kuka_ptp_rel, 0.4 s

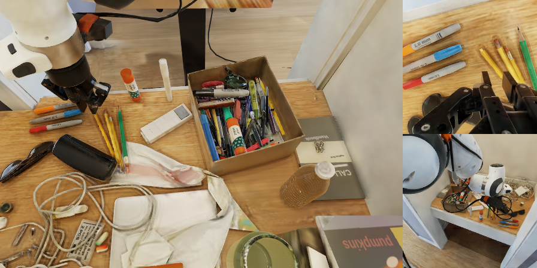R joints -23 35 5 -107 -15 144 1, 616 -219 74, 2 -10 -99, 14 99 -9, 22. Camera 928 43 553, -45 0 -89, -1 100 0

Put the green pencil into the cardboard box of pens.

PTP_REL {A1 -1.57, A2 -0.27, A3 3.21, A4 0.10, A5 0.23, A6 -2.27, A7 -8.85}
GRIP(22.0)
